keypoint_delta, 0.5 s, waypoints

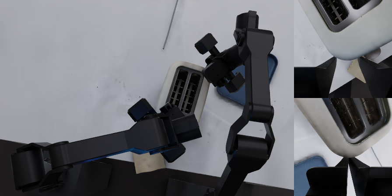R 195 775 317, -35 93 10, -62 -32 72, 0. L 29 772 131, 5 95 32, 63 22 -74, 44. Camera 917, 0 96 27, 100 0 0

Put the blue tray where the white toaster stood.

R515474512537513489493491540 L486478486509513459453493519
